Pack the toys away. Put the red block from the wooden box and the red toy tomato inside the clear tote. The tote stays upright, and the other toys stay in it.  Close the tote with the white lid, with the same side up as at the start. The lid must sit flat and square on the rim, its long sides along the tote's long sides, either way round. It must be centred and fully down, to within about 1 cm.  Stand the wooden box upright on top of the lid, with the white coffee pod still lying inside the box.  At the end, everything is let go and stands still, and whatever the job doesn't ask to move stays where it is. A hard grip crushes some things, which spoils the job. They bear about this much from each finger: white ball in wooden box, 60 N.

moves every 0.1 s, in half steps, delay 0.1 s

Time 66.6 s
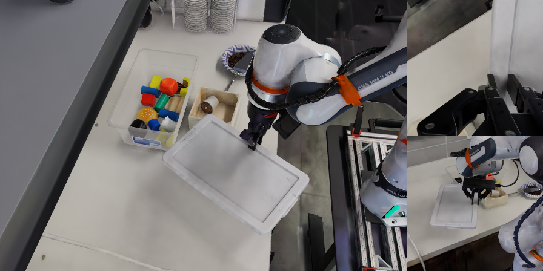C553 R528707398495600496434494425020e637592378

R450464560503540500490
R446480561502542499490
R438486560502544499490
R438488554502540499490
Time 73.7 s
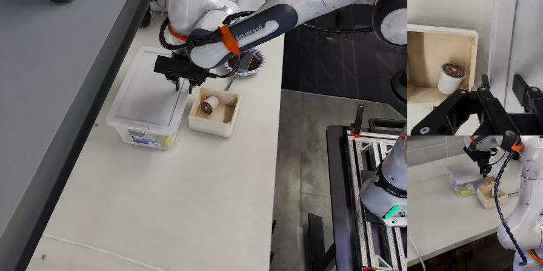C553 R481712449494600502402494520034e589604405

hold
hold
hold
hold
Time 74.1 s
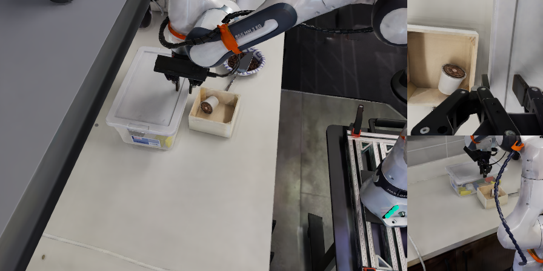C553 R481712449494600501402494520034e589604405

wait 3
R509476498
R518450496
R547448491500504497500
R574450487
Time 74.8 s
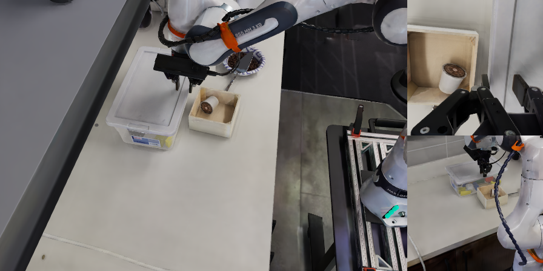C553 R482710449495600501402495520034e590603405

R596478483500506497500
R612506480500506497500
R619526477500506497500
R619536477500504497500
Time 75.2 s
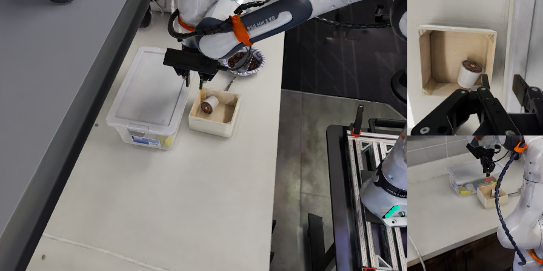C553 R491707448498600500403498523034e596599402

R613536479503504500500
R606532482501504502500
R587522485
R574516487504504505500
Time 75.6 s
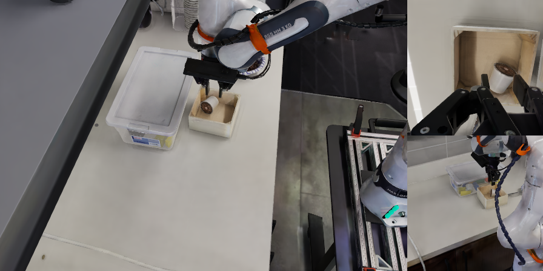C553 R505713445501600499403501525034e602596399

R564512490504504505500
R557510491504502505500
R549508492504502505500
R543506494504502505500
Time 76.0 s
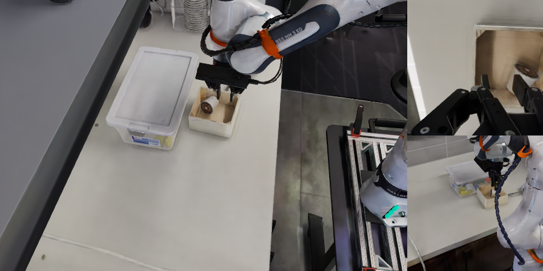C553 R513716444502600498403502526034e606595397

R539504495504502505500
R535504495504502505500
R533504497502502506500
R533504497502502506500
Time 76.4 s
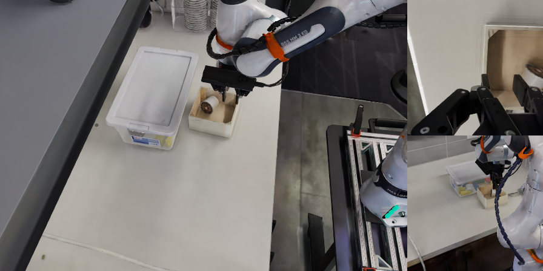C553 R516717443503600498404503527034e608594396

R529502498502502506500
R524498499505500506500
R517496499505500506500
R514494499505500506500
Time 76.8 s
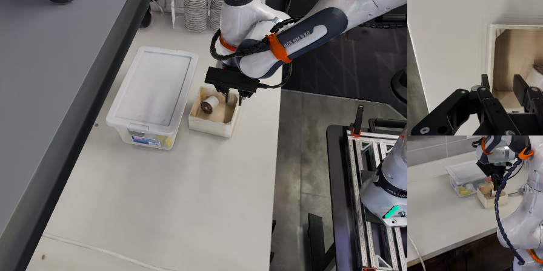C553 R518718443503600498404503527034e609594395

R514496499504500505500
R513496500504500505500
R513496500
R510496500
